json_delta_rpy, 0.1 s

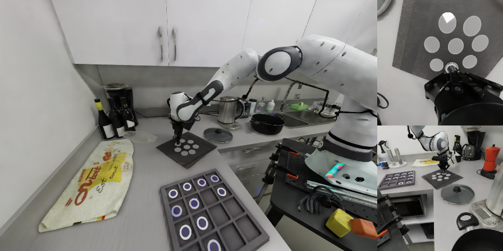R 724 136 20, -1 -1 -100, -26 96 0, 0. Camera 299 654 498, 49 -74 -46, -83 -56 2

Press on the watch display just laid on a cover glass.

{"arm": {"grip": 0.00}}
